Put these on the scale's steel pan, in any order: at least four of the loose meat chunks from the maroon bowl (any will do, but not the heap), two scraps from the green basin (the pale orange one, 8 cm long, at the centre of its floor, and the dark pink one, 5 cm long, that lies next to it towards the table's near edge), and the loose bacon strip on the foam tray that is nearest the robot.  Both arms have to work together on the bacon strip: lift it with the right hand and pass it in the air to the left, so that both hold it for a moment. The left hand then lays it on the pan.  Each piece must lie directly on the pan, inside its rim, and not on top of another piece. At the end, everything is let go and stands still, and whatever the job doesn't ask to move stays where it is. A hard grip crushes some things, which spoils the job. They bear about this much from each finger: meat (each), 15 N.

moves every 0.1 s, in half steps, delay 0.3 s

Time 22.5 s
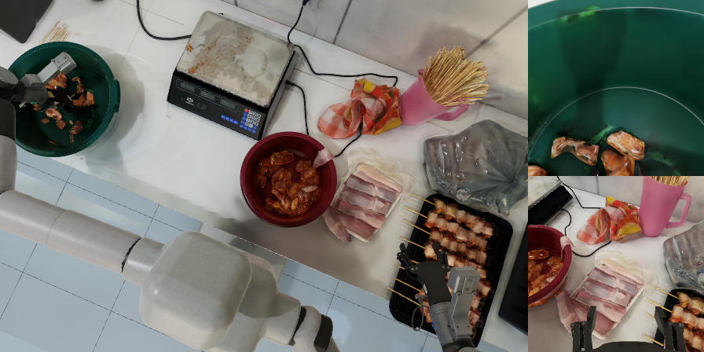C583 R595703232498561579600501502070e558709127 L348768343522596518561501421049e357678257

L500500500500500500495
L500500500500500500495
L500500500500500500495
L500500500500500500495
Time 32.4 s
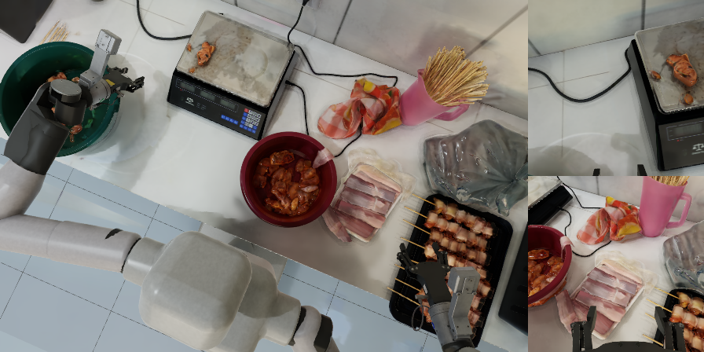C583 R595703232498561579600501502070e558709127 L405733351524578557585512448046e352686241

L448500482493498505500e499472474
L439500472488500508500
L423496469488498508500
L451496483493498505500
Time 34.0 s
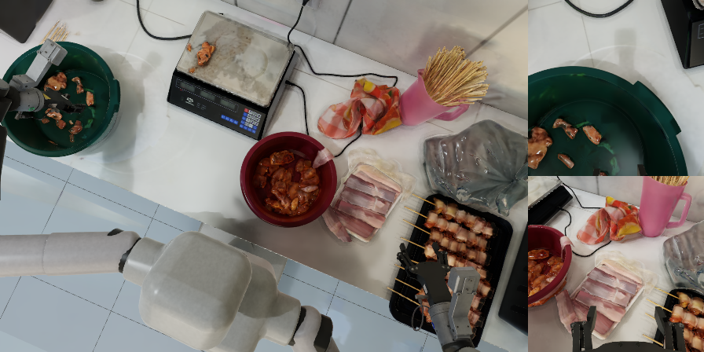C583 R595703232498561579600501502070e558709127 L365732330511595528581507442046e353668231

L466528482489498505500
L463546477485498506500e507486516
L457560471482498508500e506486524
L470540481487498506500
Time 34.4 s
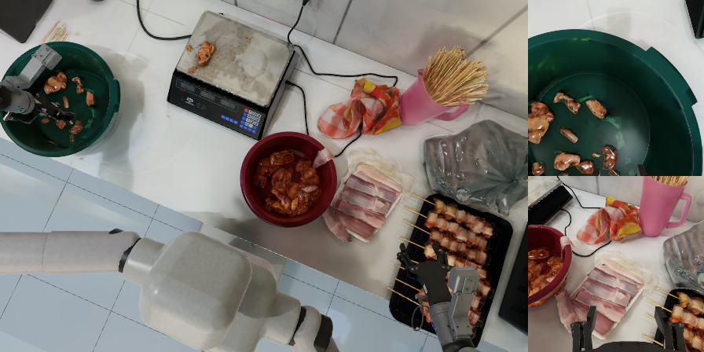C583 R595703232498561579600501502070e558709127 L355736325506598517582504442046e355664233

L476540485491498504500
L476546486491500504500
L477550484489500505500
L481540487493498503500
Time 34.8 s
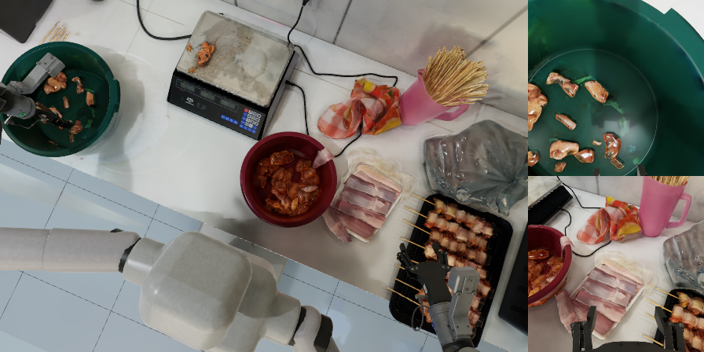C583 R595703232498561579600501502070e558709127 L349745321503600508582502443046e355663236

L483532490495498502500
L488526492
L491522495
L494518496498500501500
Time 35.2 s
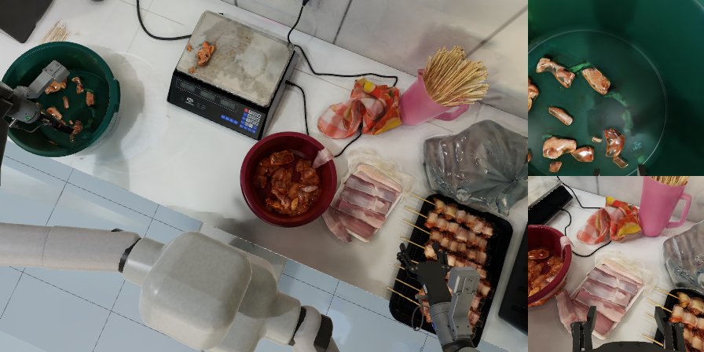C583 R595703232498561579600501502070e558709127 L346752318501600503582501443046e355664238

L496516500
L494516501498500501500
L495518498
L495516498
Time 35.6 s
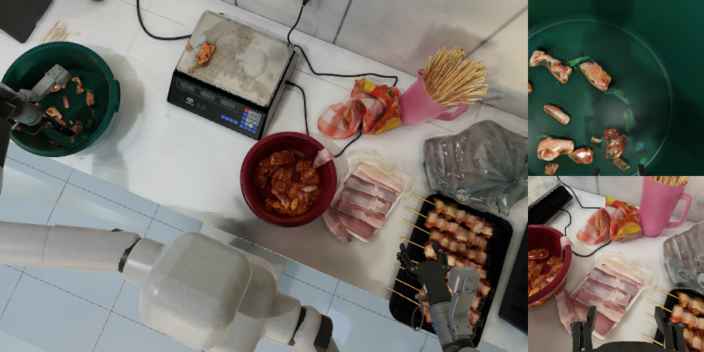C583 R595703232498561579600501502070e558709127 L345756317501600501582500443046e355665239

L495510498
L496504500
hold
hold
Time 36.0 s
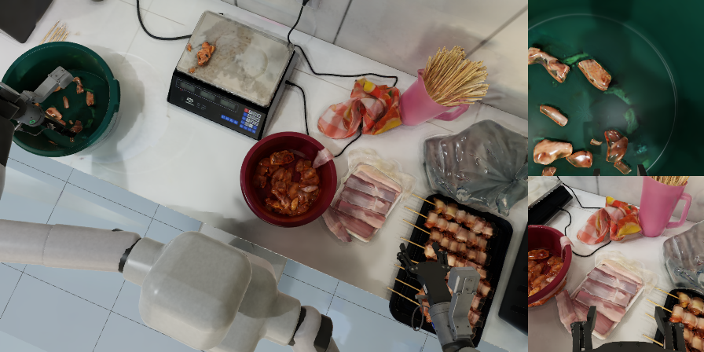C583 R595703232498561579600501502070e558709127 L344759317500600500582500443046e355666240

hold
L500504504
L503508507
L506512508
L506512508
L506512508
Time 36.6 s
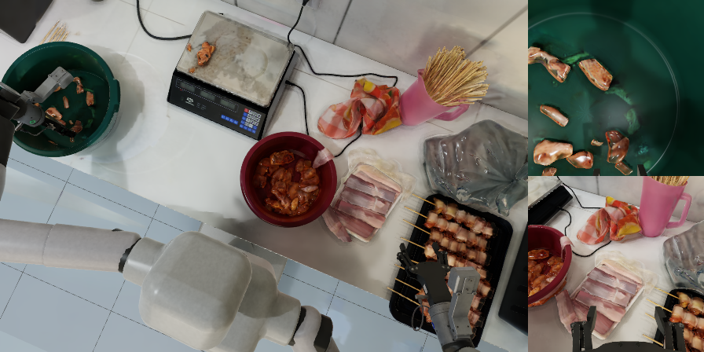C583 R595703232498561579600501502070e558709127 L344760317500600500582500443046e355667241

L504510509498502501500
L503506507
L502510504
L500514500
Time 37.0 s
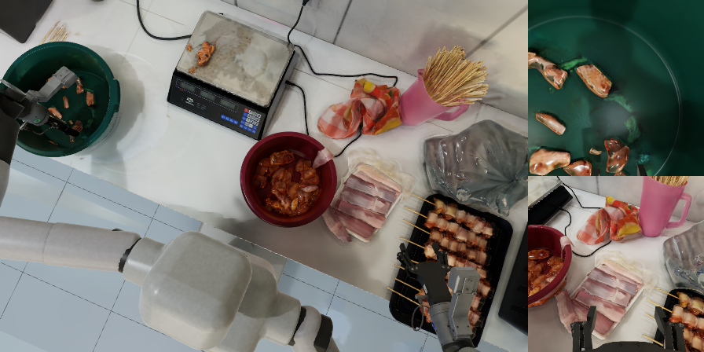C583 R595703232498561579600501502070e558709127 L346763319500600500582500442046e354669242

L499516498
L500516500
L500516500
L500516500
